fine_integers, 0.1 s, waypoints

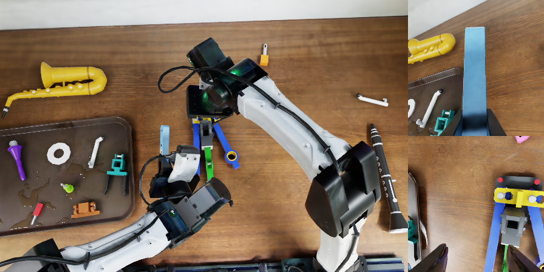R 378 35 159, 21 32 -92, 9 -95 -31, 46. L 264 118 132, 87 31 -39, 10 -88 -46, 17. Camera 27 35 890, 36 -1 -93, -4 -100 0
37788,3535,15892,-28038,-724,-3230,4642,26402,11784,13214,-22852,2143,-13742,1696

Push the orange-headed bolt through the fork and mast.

40746,-1914,14399,-28708,-178,-5956,4650,26383,11748,13142,-22867,2000,-13778,416
